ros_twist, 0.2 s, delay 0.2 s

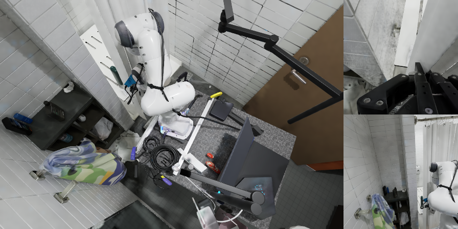R 414 -155 -14, 68 0 -74, -2 -100 -2, 5. Camera -177 304 1267, 15 -29 -94, -89 -46 0

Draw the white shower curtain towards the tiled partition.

twist: {linear: {x: 0.073, y: 0.106, z: -0.001}, angular: {x: 0.00, y: -0.01, z: 0.20}}
gripper: {position: 0.000}
